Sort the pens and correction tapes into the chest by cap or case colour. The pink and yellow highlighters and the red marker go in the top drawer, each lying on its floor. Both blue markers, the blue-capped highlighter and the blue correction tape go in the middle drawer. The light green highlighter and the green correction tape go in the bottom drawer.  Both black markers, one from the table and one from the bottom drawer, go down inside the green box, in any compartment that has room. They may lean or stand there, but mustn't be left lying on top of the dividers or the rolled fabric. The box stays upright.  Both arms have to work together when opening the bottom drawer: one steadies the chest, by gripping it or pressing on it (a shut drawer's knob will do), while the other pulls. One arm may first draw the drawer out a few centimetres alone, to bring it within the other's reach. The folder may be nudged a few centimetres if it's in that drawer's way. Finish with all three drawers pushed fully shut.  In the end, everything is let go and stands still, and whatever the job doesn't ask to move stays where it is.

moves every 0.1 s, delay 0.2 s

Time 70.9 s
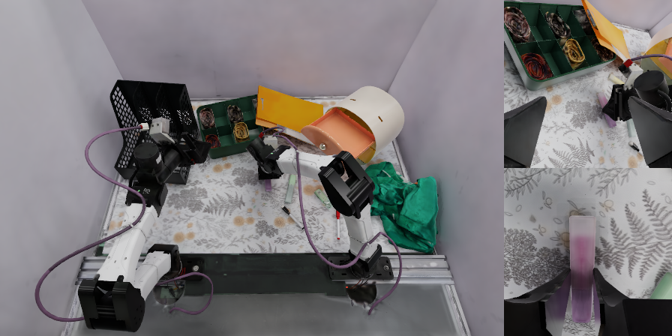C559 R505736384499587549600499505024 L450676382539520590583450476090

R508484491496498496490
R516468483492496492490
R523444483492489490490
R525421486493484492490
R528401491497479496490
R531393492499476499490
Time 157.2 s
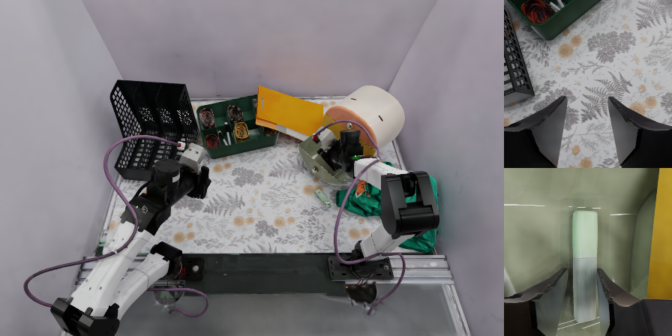C559 R567726394484572567571461559033 L455689360537550578590500457045

R476441475500503509500
R472456470499504513500
R465481452493504518500
R459496439490503521500
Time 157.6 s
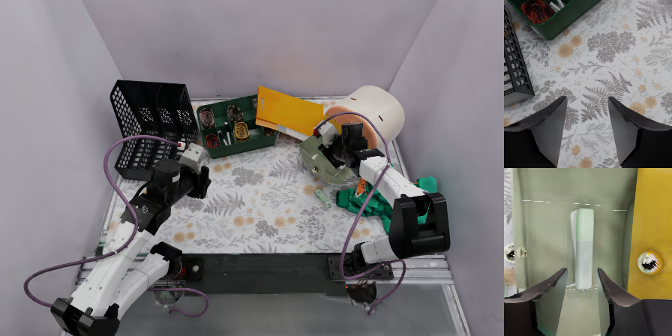C559 R562708388482570569573463558033 L455689360537550578590500457045

R462510437489503520500
R468521440489502518500
R484531458491506512505
R497539470493509507505
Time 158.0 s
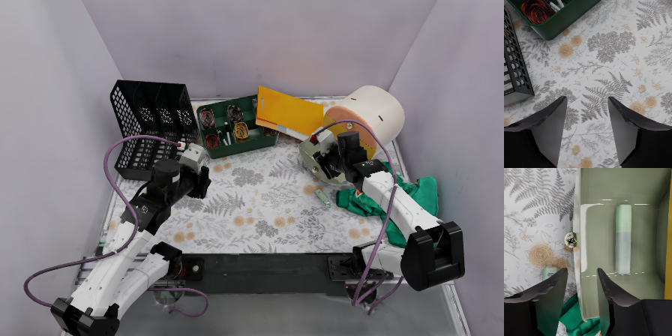C559 R551707372472570565578477558033 L455689360537550578590500457045

R507541484497510503505
R513539495502511500500
R511534497503507500500
R507532496501505500500
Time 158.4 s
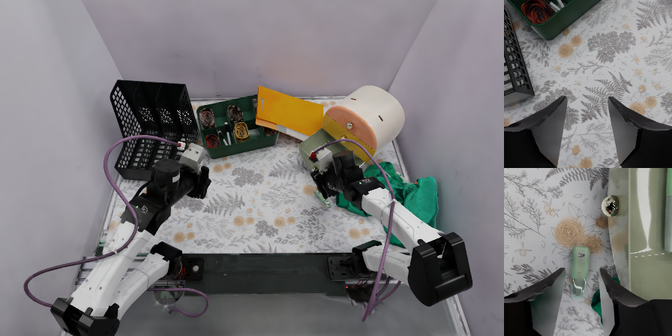C559 R553722362475577559582485555038 L455689360537550578590500457045

R502519500501503501500
R498509503502502502500
R498500506503502502500
R498499506503502503500
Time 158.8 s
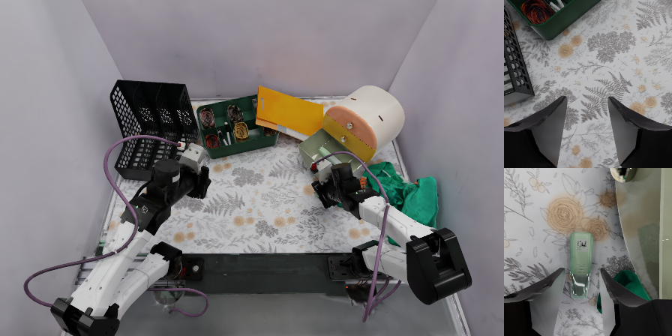C559 R555730359478578558583484553038 L455689360537550578590500457045

R499500504502502502500
R499500503502502502500
R498501502
hold
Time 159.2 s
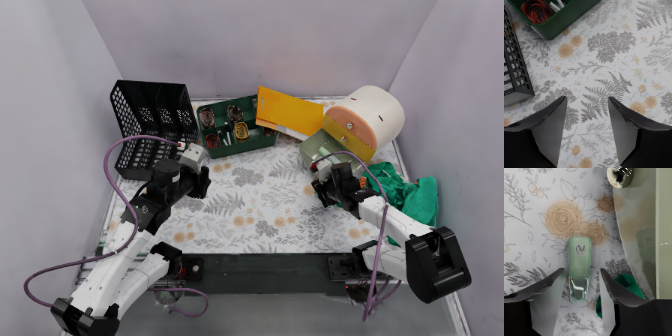C559 R554729360477576560584484552038 L455689360537550578590500457045

hold
hold
hold
hold
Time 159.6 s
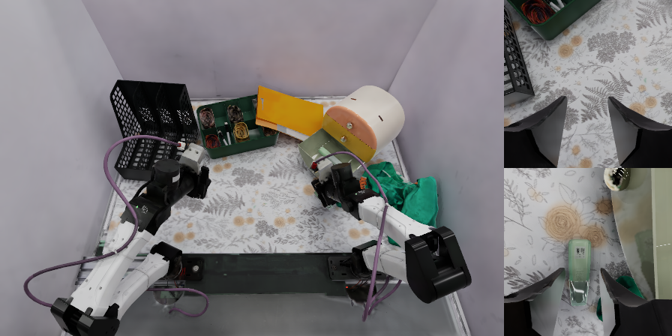C559 R554729361477575562585484551038 L455689360537550578590500457045

hold
R499506502501499501500
R497510506503500501500
R498515502501499501500
R499515498499499500500
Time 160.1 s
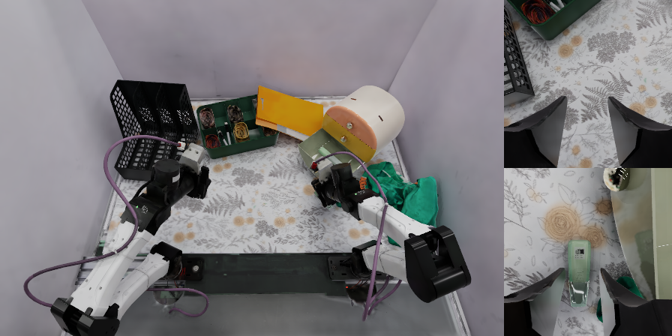C559 R554731361477576561585484551038 L455689360537550578590500457045

R499506500
R498501501
R498498502
R498499501
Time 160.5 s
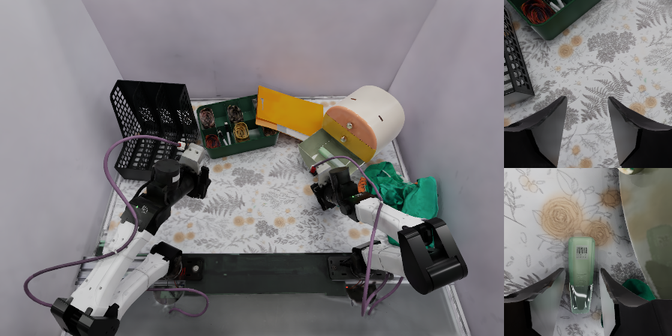C559 R555735360478577560585484551038 L455689360537550578590500457045

R498499501
hold
hold
hold
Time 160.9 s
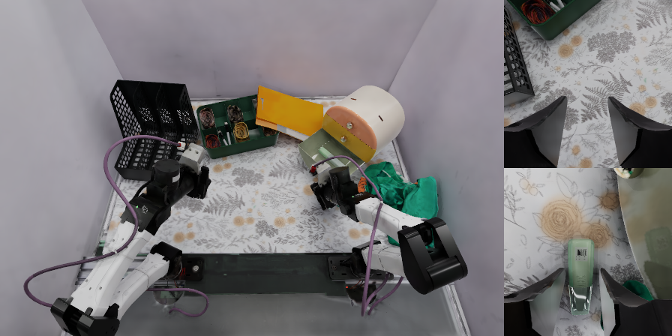C559 R555735360478576561585484551038 L455689360537550578590500457045

R499499500501499500463
R499499500501499500463
R499499500501499500475
R499499500500499500475
R499499500500499500475
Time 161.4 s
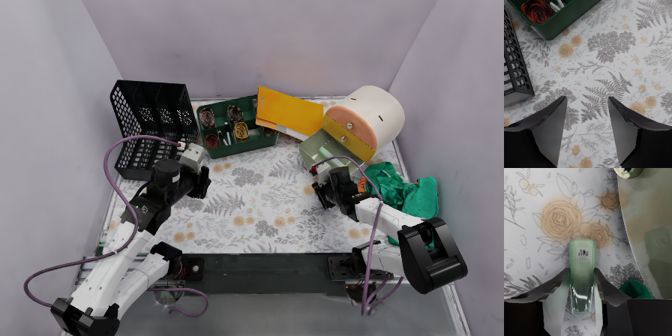C559 R554735360478576561585484551026 L455689360537550578590500457045

R500490489494498500490
R502480477487497499490
R491460480485493503490
R480444488485490508490
R477436505487488510490
R478436514488486510490
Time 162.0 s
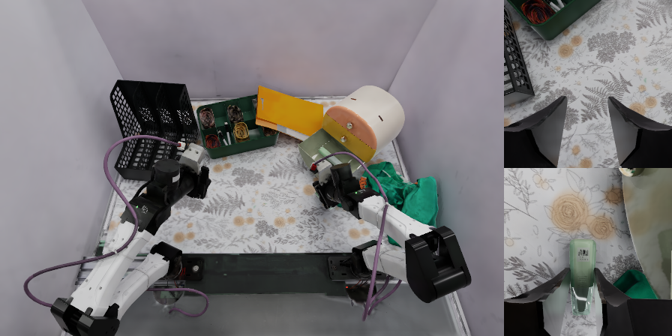C559 R552725359473579555583490555026 L455689360537550578590500457045

R493448528491488505490
R504458538495490500490
R518475547497492497490
R526487555497493495490
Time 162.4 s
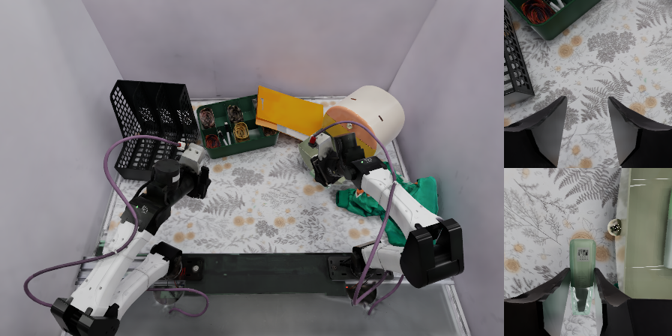C559 R548706371463578550579498562026 L455689360537550578590500457045

R528501554498495495490
R526510551499496496490
R516518536500496498490
R508521529503497500490
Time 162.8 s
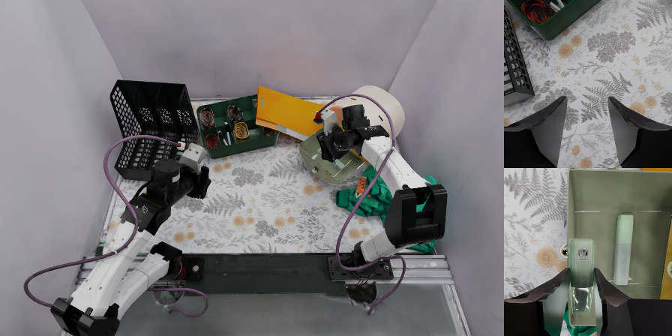C559 R556705389467582547578496562026 L455689360537550578590500457045

R502523521504497501490
R498526516505498502490
R499534503500498502490
R499538494495498501490
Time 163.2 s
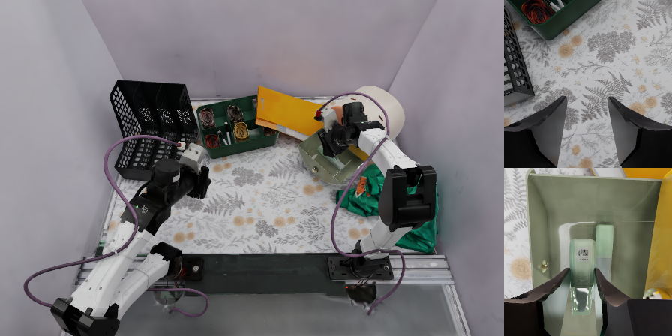C559 R558713396467581548577494563026 L455689360537550578590500457045

R499525495496498501490
R498512498498498501490
R499503501
hold
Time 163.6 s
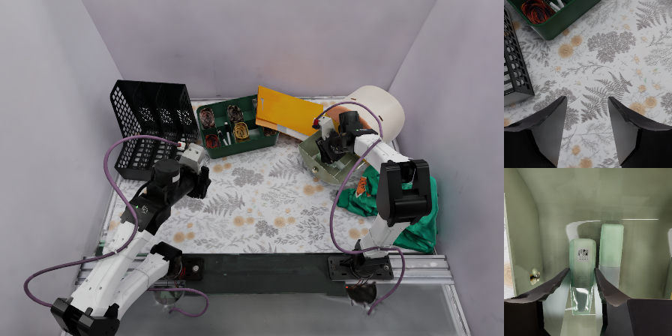C559 R558722394467584544577497563026 L455689360537550578590500457045

hold
hold
hold
R499501498
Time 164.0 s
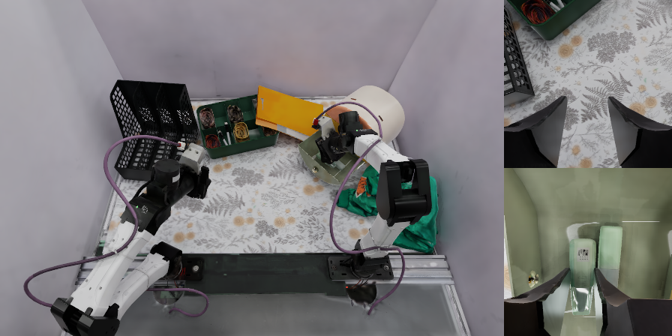C559 R558722395467583545577496564026 L455689360537550578590500457045

hold
hold
hold
hold
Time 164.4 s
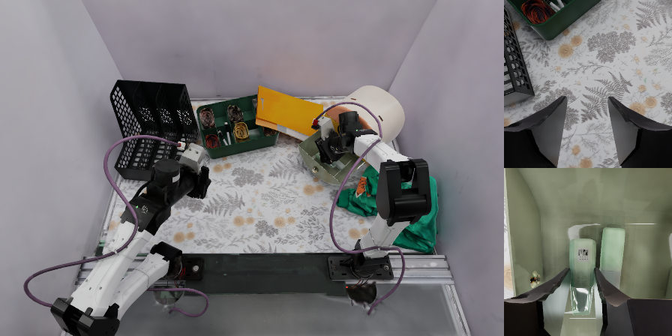C559 R558722394466583544576497565026 L455689360537550578590500457045

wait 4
R501501499499500500514
R501501500499500500509
R500500500500500500508
hold
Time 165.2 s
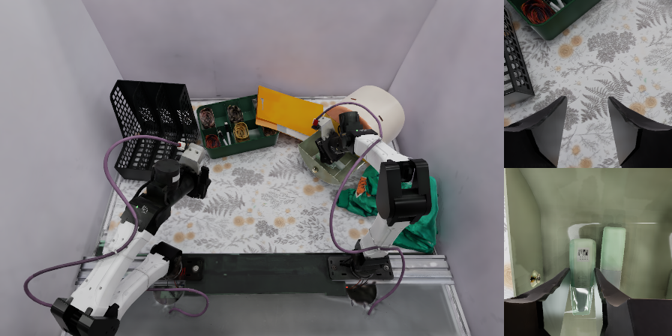C559 R558723394466583544576497565036 L455689360537550578590500457045

R499498501
R499498501
R499498501
R502484491497500499500
R506470481493500498500
R507454486498499493500
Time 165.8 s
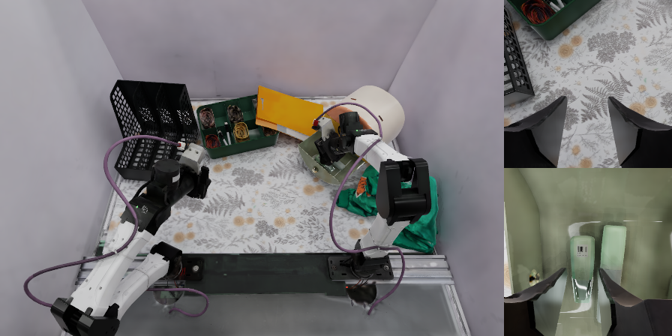C559 R558723394466584543576498565034 L455689360537550578590500457045

R508440497506497488500
R499445503516492477493
R491456504522487468493
R476473498525482461490
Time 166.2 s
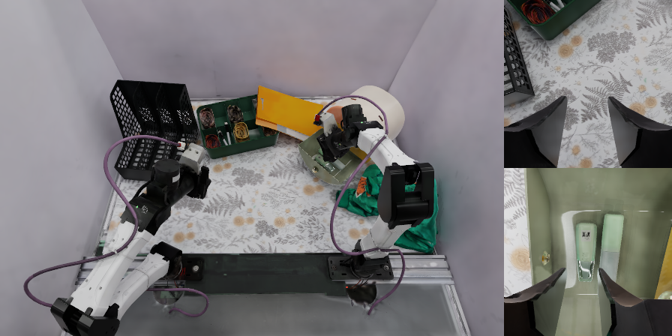C559 R560710393470585543574492566032 L455689360537550578590500457045

R472482496526480458494
R476491496527480457491
R480494500529481457494
R485495503530483458492
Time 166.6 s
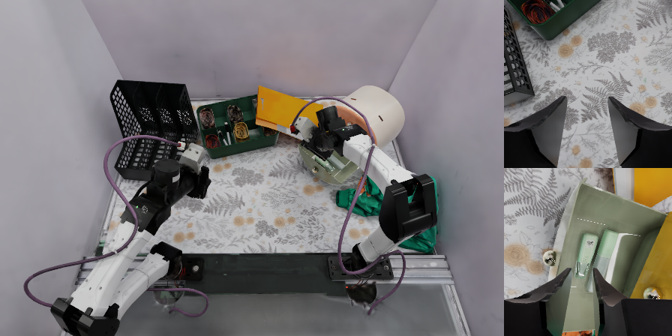C559 R546707388486583554545457578021 L455689360537550578590500457045

R487494504532484458495
R489492504533486459494
R489492503534487460500
R494501499530488461495
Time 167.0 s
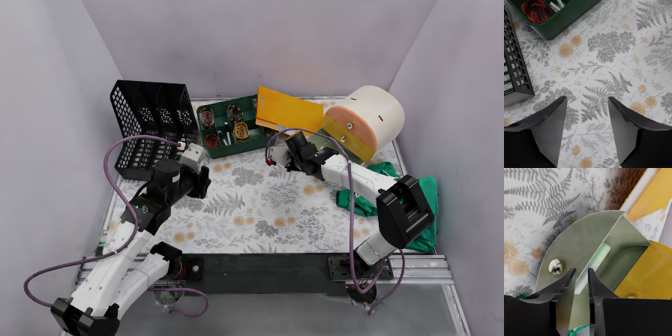C559 R538712384501573568502432573013 L455689360537550578590500457045

R498510495526489461500
R508512499518492470500
R515508505512494480500
R521496516509497491500
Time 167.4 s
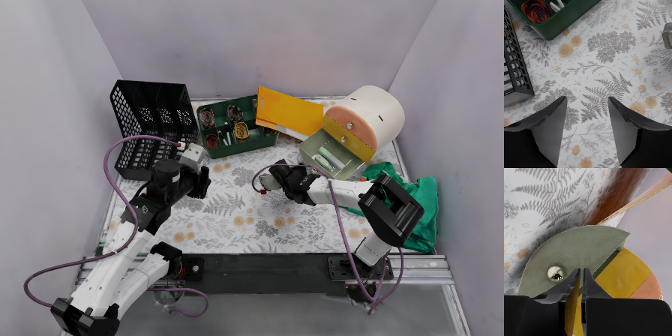C559 R535721380510558581461427557005 L455689360537550578590500457045

R524491523507500497500
R526491527506500499500
R524491528505499500500
R527491530505497500500
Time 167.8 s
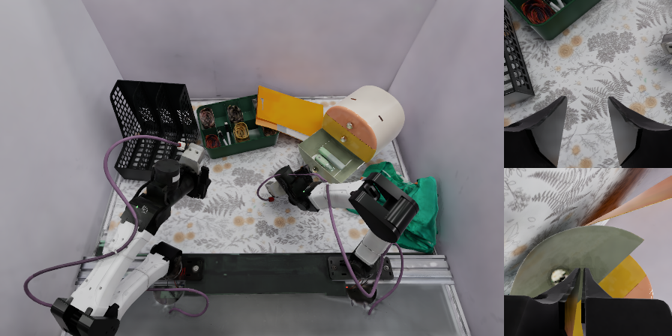C559 R542722385512555583454429554005 L455689360537550578590500457045

R532491533505497500500
R538491535505498500500
R540492536505499499500
R538494532504500499500
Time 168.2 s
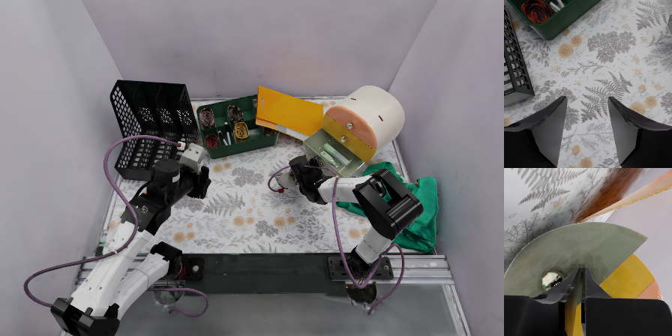C559 R552722394511555583454429553005 L455689360537550578590500457045

R537496529504501498500
R529495524504502499500
R522491521505502499500
R518489518505503500500
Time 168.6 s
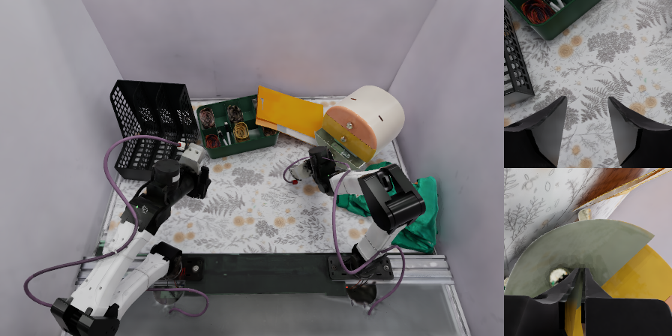C559 R564723401512555582453430554005 L455689360537550578590500457045

R519490516505504500500
R515490513505504500500
R511490510505504500500
R507491507504504499500
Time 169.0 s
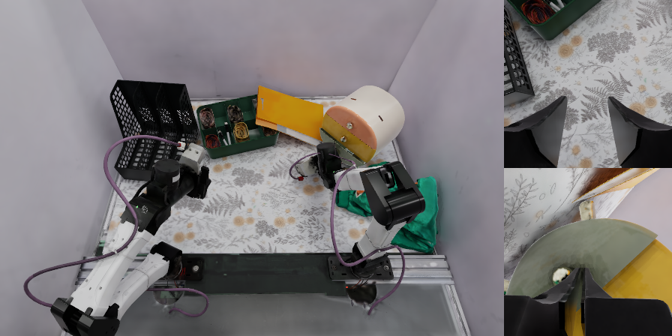C559 R569723404513555583454430554005 L455689360537550578590500457045

R505491506504504499500
R505491507504504499500
R505491506504504500500
R505491506504504500500
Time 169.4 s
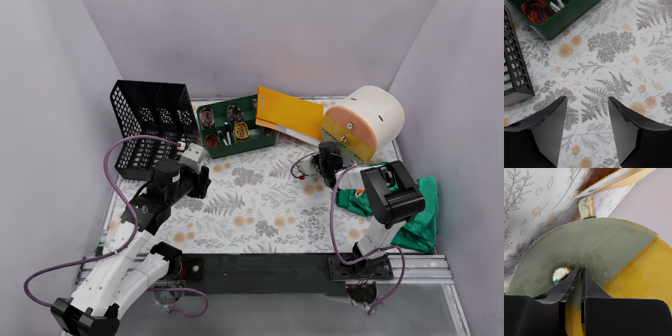C559 R569723405513555583454430554005 L455689360537550578590500457045

R505491504504503500500
R505493503503503500500
R504495502503502500500
R503495502502502500500
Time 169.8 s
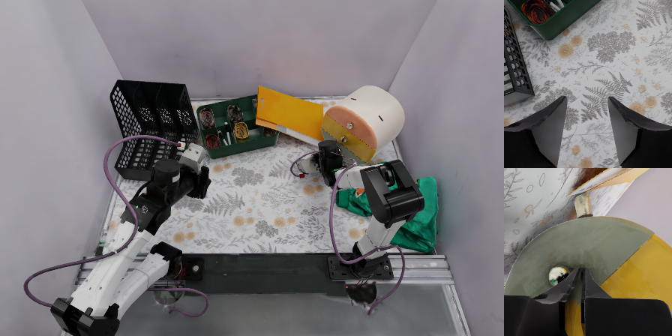C559 R570722406514554583454429554005 L455689360537550578590500457045

R503495502502502500500
R503495501
R503496501
R503496501
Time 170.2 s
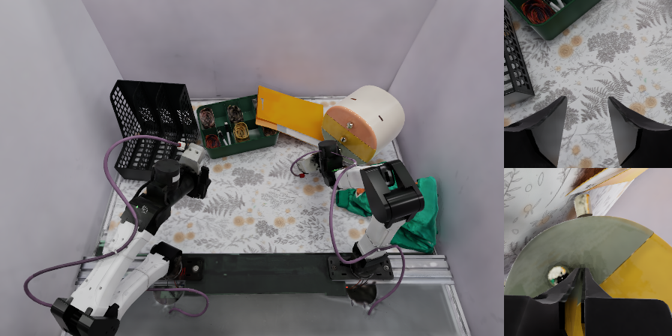C559 R570722406514554583454429554005 L455689360537550578590500457045

R502497501
R501497501
R501498501
hold
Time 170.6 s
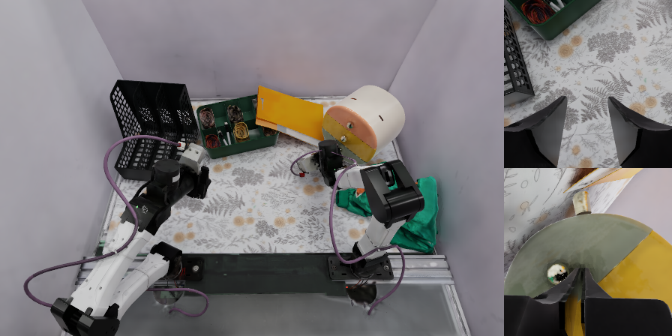C559 R570721406515553584455429553005 L455689360537550578590500457045

hold
hold
hold
R493502482496503498514
R486504464493507497514
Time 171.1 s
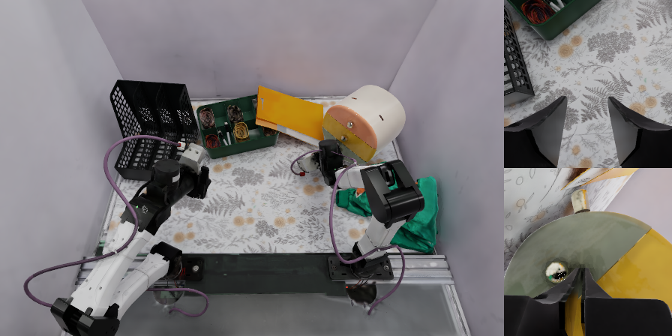C559 R570721406516552584455428553005 L455689360537550578590500457045

R475489451491505495530
R467476442490501496520
R467464451494497499527
R471458462499495502514
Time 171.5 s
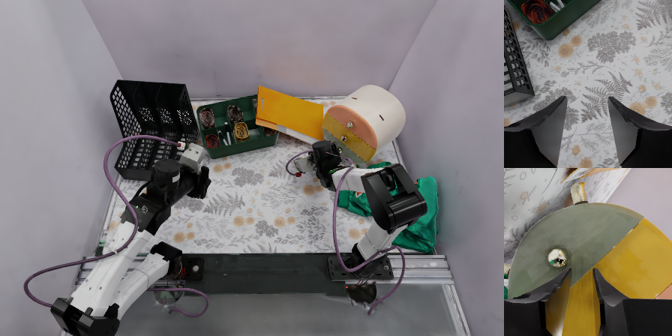C559 R564714399521551584457428555037 L455689360537550578590500457045

R481477476497495501510
R489498483494496499500
R495516487491497497500
R495521489490497496500
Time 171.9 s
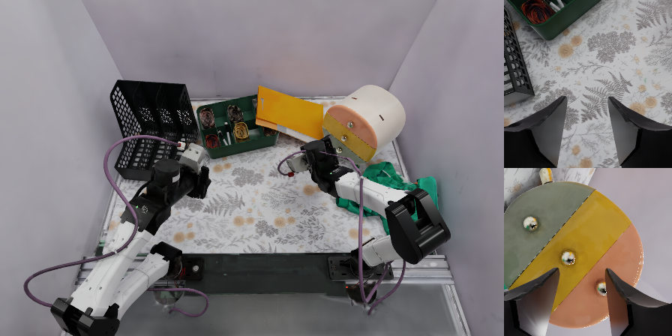C559 R558698393517545588459422548050 L455689360537550578590500457045

R494519490492496497500
R493518491492496497500
R493516492493496497500
R495514493494496498500
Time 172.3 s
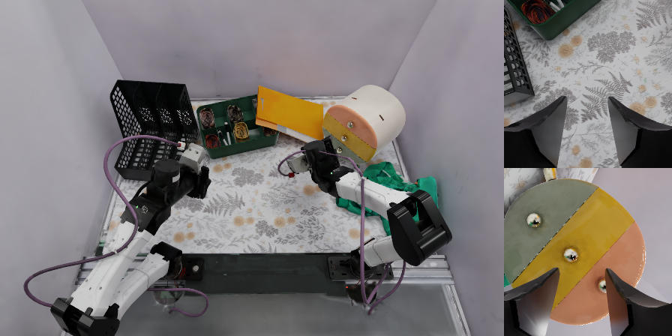C559 R558699392518548586458424551050 L455689360537550578590500457045

R497512496495497499500
R499509497497498500500
R499507498
R500506499
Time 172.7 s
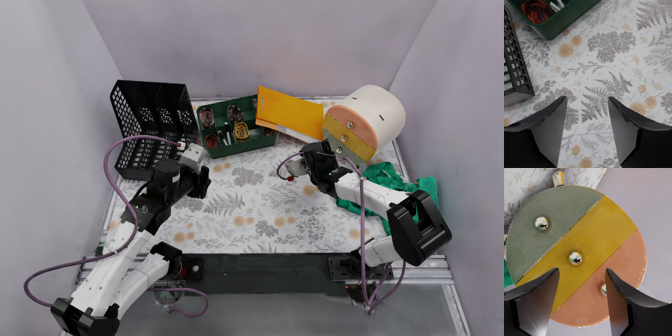C559 R557702390517551584456427553050 L455689360537550578590500457045

R500503500
hold
hold
R500498501
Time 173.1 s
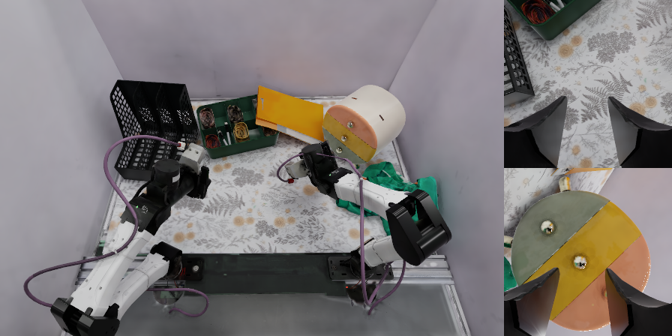C559 R557703390516553584455428554050 L455689360537550578590500457045

R500498501
R500498501
hold
R500498501
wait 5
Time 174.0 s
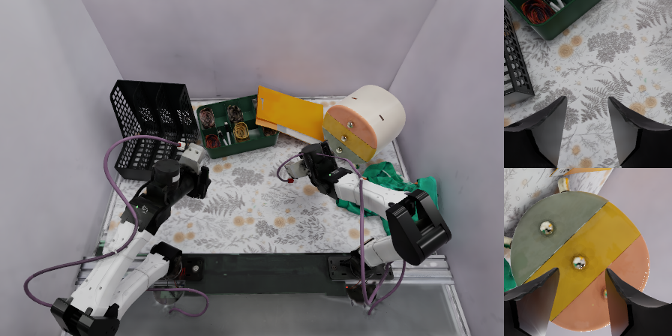C559 R557703390516552584456428553050 L455689360537550578590500457045

hold
hold
hold
hold
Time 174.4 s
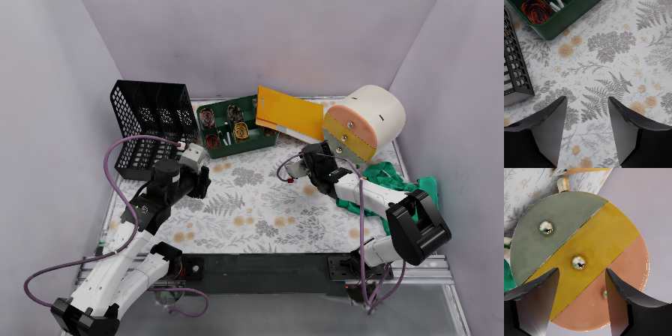C559 R557703390516552584456428553050 L455689360537550578590500457045

hold
hold
hold
hold
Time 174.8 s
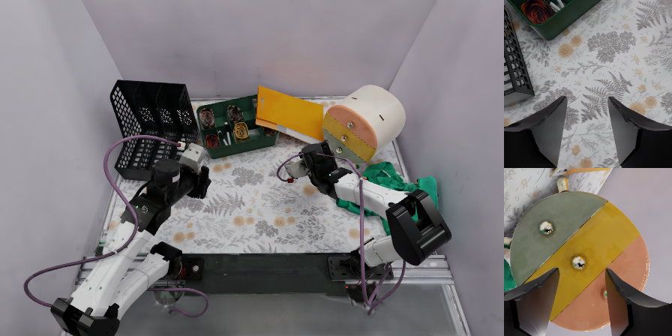C559 R557703390516552584456428553050 L455689360537550578590500457045

hold
hold
hold
hold
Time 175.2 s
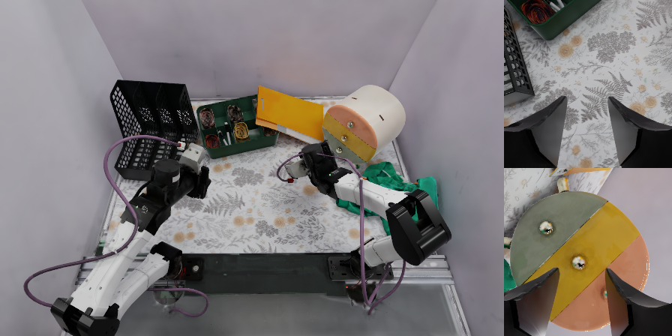C559 R557703390516552584456428553050 L455689360537550578590500457045

done
